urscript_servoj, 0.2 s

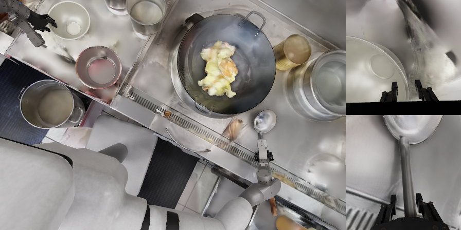R joints -13 54 11 -44 -7 0 26, 291 -764 25, 51 -36 -78, 35 -74 57, 36. L joints -45 45 39 -42 52 -58 -48, 510 441 66, 21 -22 -95, -65 70 -31, 34. Camera 202 -133 993, 12 -10 -99, 32 -94 14
servoj([-0.2296, 0.9414, 0.1910, -0.7765, -0.1240, -0.0022, 0.4499]) # right
rq_move(128) # right
servoj([-0.7843, 0.7913, 0.6814, -0.7362, 0.9080, -1.0059, -0.8445]) # left
rq_move(134) # left

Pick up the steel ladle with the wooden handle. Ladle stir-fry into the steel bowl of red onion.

servoj([-0.2288, 0.9399, 0.1904, -0.7747, -0.1234, -0.0037, 0.4523]) # right
rq_move(145) # right
servoj([-0.7891, 0.7825, 0.6864, -0.7266, 0.9147, -1.0098, -0.8395]) # left
rq_move(150) # left
